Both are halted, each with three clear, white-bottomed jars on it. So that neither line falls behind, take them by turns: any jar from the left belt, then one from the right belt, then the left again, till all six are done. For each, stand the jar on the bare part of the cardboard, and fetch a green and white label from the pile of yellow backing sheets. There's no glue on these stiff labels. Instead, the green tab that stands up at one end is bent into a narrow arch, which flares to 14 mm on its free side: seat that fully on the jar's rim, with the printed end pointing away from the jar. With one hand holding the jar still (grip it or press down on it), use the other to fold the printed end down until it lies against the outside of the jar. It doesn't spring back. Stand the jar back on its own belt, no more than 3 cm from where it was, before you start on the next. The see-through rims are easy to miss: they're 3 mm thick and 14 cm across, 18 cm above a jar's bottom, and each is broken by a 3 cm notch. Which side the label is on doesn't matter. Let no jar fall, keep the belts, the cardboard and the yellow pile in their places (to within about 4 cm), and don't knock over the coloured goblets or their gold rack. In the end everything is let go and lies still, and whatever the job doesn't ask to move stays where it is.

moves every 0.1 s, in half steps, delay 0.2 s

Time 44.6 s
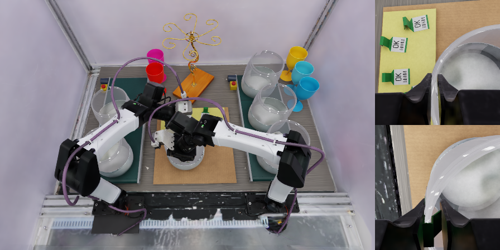C560 R490706331452587496501504600018 L497697365584554510502515401007

R489492501501500506529 L497502495
R490494485494496506500 L497502495
R490496478491494505500 L498502496
R492496477491494505500 L498502496
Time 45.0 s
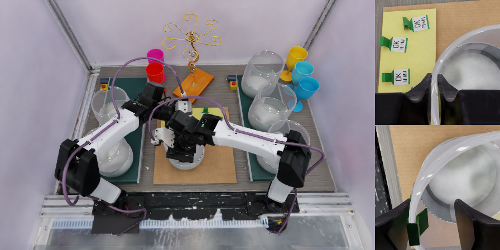C560 R490706335451587503504498600054 L497697365584554510502515401007

R495496478491494505500 L498502496
R495496482493496504500 L498502496
R498498488 L498502496
R500498491 L498502496
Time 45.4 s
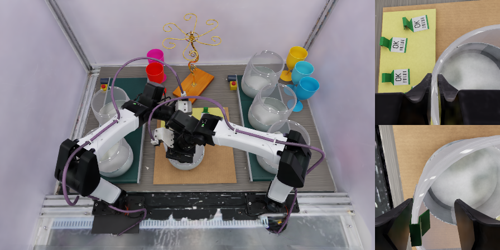C560 R489706334450587501503500600054 L497697365584554510502515401007

R502498495 L498502496
R503498496 L498502496
L498502496
L498502496
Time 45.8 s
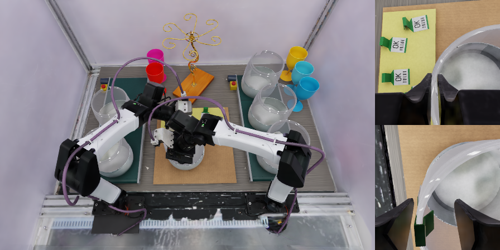C560 R488705333449586499502502600054 L497697365584554510502515401007

L498502496
R502504499
R502506499
R503506501
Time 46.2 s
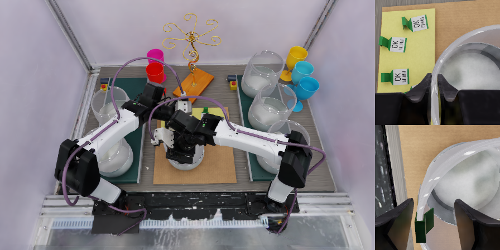C560 R489705333449586499502502600054 L497697365584554509502514401007

R501504502
hold
hold
hold
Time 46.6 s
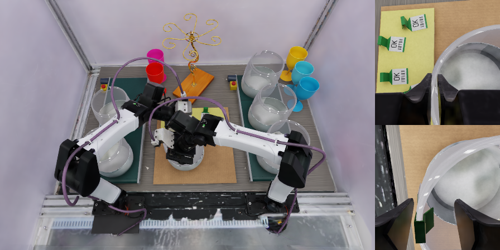C560 R489705333449586499502502600054 L497697365583554509502514401007

R499474498506498506500 L501478502497500499494
R498448492508498514500 L501456502494500501494
R498414492513498523500 L501458502
R498388496516498530500 L508454510
R498376501513500523500 L512464518508500493494
R496372505508500514500 L513470520510500492494
R510380510501506506500 L516466525511500492494
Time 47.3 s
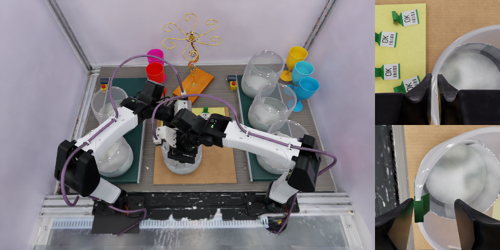C560 R489695331441581502501498600054 L495696362581558505501507400007

R535400510495512498500 L519466526511500492494
R572436527488522491500 L505456525508492493494
R598452545486528487500 L491452521503484496494
R620462578488536491500 L470442521497476499494
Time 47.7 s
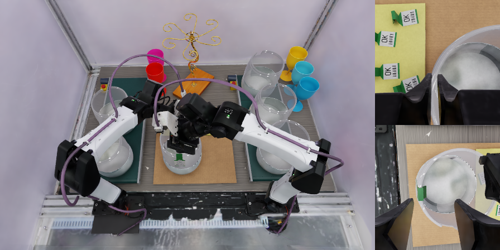C560 R489673332433574507503493600054 L495694362581558506501508400007

R636464594492538498500 L452430520496468502494
R642470605497538504500 L432410526497458504494
R639474608504538507500 L421396530502452504494
R629484610507536508495 L410390536502446504494
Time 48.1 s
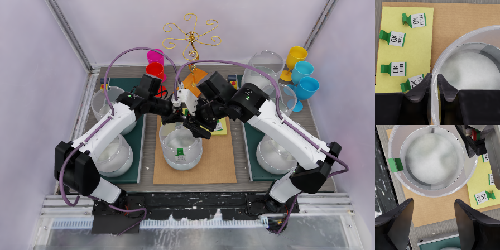C560 R506668346438577517524498597054 L493688365581557511509506401007

R619498613508534510495 L401392541501442502494
R612512616508536510493 L393396550499434503494
R609514623512538509500 L387400555499430503494
R604506628517538511495 L382400563501424502494
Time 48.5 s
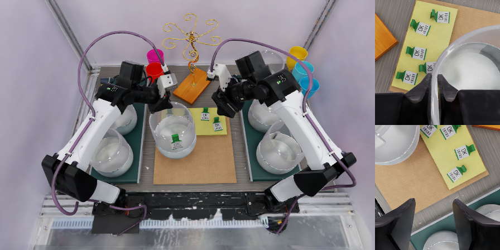C560 R528665364442574535549497587050 L482671371577556530531509405007

R603502633523540513500 L377400572502422499494
R605504641523542513495 L374410587503418496494
R608512646522544511500 L374420599503416496494
R611514651521546509500 L372432611504414495494
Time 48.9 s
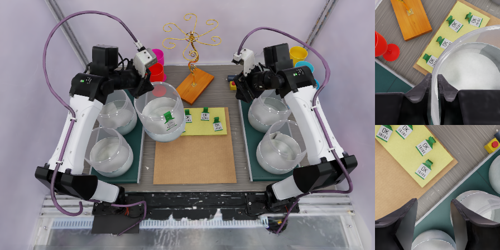C560 R547666381450568553569494572044 L466653380564553555559511420007

R615514651520548507500 L369432618509412495494
R622510652522550506500 L362434626516412496494
R630504654523554504500 L356434632522412495494
R638492659523556501500 L351450632526414497494
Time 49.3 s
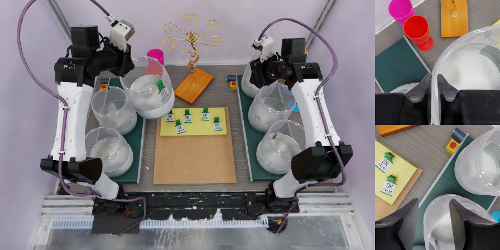C560 R563669400461562568584492554042 L449642395542551575584510447007

R643480661527556499500 L349460633528416496494
R639486654526554497500 L350484630527422499494
R635502642524552498500 L349492628528426501494
R616520619520546498500 L350504621529436502494
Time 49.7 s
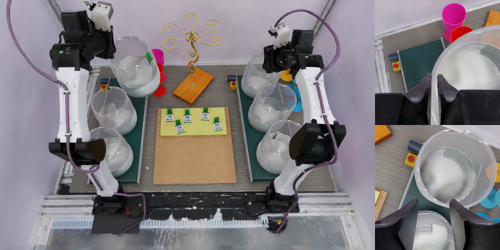C560 R581672421479557580594490532042 L431640412514549586597510479007

R599530601519542501500 L352508613530444504494
R574526573514536501500 L365524599525456504494
R556512556515530503500 L379540587523466505494
R542496539514522501500 L406572574514478504494
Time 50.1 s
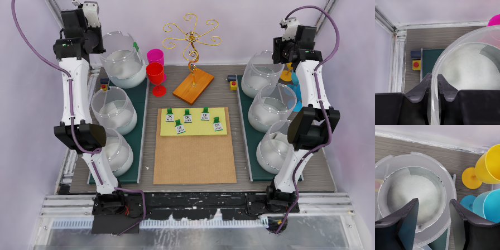C560 R595678437495553585599490513042 L413651427492550586599511503007

R534488529513516499500 L426604566505486504494
R529490523511512499500 L454612557502496504494
R526496518508510498500 L475610550502506504494
R527498515505508497500 L491588542506512506494
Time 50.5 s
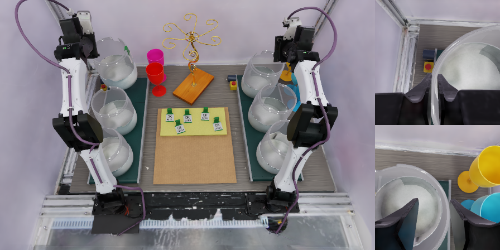C560 R598679441500549587599491505042 L401667434485554583599511511007

R524502514504508498500 L499564535510516506494
R522504511504506498500 L494532535516514507494
R519504510 L490512535521510509494
R513498507 L484508529519504510494
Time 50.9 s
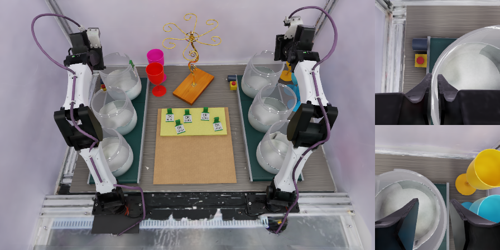C560 R599679442502548588600491503042 L402686436492562578600509503007

R504494503 L482518521516500509494
R498494501 L479510516514498508494
R496494500 L479496516514496508494
R496494500 L481492511511496508494
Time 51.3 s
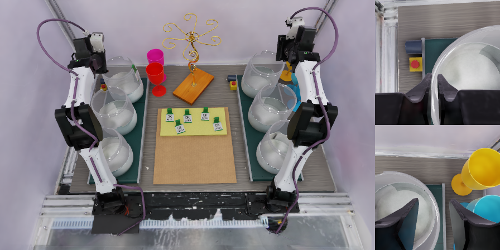C560 R601680443504547588600490500042 L403692437496561579600509499007

R496494500 L480492509511496508494
R496496500 L480492509511496508494
R496496500 L480492509511496508494
R496500497 L481490506508494507494
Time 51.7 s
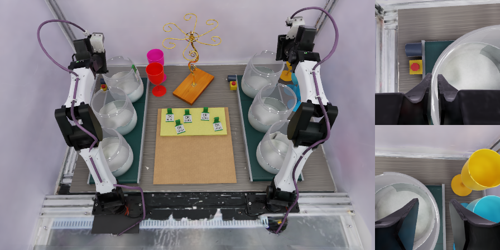C560 R601679443504547588599490500042 L403692438496559580600509498007

R496500497 L485490501506494506494
L487492498503494505494
L487492498503496505494
L490492499
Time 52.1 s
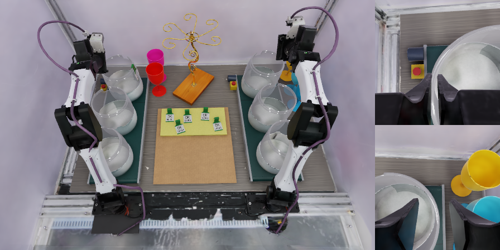C560 R601679443504546588599490500042 L402692439496557582600510499007

L492492498
L493494499
L495494498
L495494498
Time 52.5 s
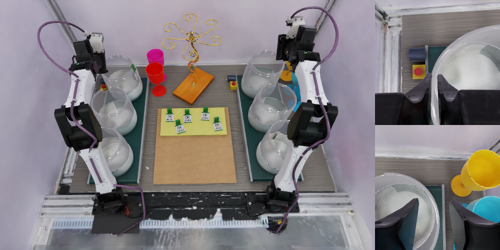C560 R601679443504546588599490500042 L401692439495556583599510499007

L497494499
L499494498
L502494499
L503494501
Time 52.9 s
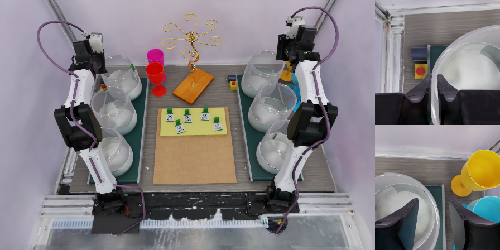C560 R601679443504546588599490500042 L400692439493556583599511500007

L503494501
L503494501
L503496501
L503496501
L503496501
L503496501
L503496501
L503500501
L503506501
L500506500500500500534
L501506502500500500534
L501506502499500498530
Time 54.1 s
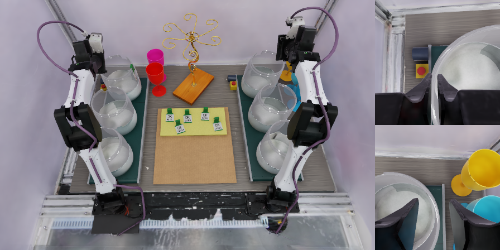C560 R601679443504547588599490500042 L400691439493556583599512500008

L503518496495498498500
L503530496491498496500
L503534496491498496500
L504532495491500496500
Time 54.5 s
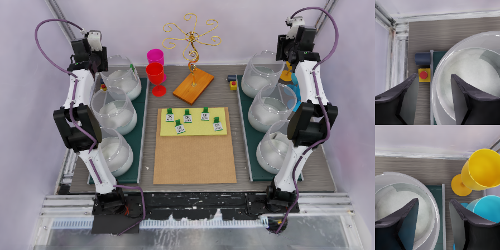C560 R601680443504547588599490500042 L400688440493552585599513501040

L504514495494500497500
L503496496499500498500
L503464496504500500500
L503434496512500500500
L521404488519510506500
L541372480526520511500
L576368468529536511500
L606386460526550511500
L640438452519562506500
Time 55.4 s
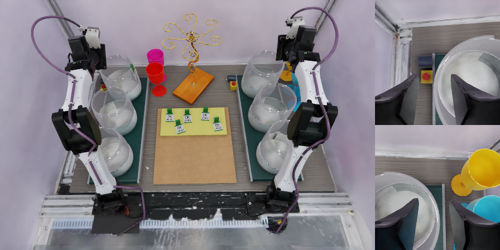C560 R601680443504547588599490500042 L401679438493547588599515500040

L666484452511568503500
L674526448500572500495
L675542445495572498495
L662556443490572499494
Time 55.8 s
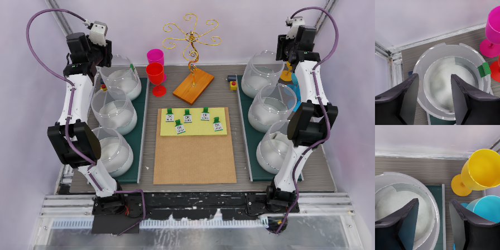C560 R601679443504547588599490500042 L418667430514538592596520478040

L652568440487570498500
L635590439481568499495
L626612438473568501500
L616628434469568506494
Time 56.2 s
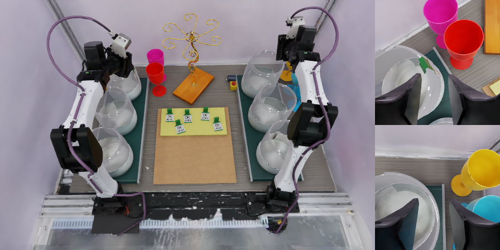C560 R601679443504547588599490500042 L440674422541542581584517449033

L613648431464568509500
L615672427458568511500
L617684422456568515500
L622678419461568517500
